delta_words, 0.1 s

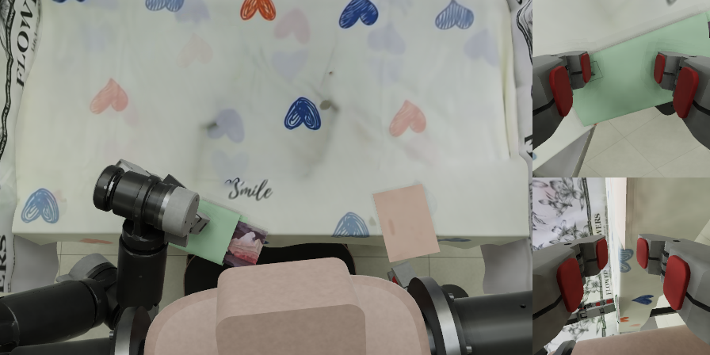R 261 1164 45, -36 14 92, 3 99 -14, 44. L -168 1151 171, 8 99 9, 74 1 -67, 90. Camera 1173, 0 98 19, 100 0 0

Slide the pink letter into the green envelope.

R right 6 away 1 cw 1 close 1 L right 0 tipaway 0 close 1
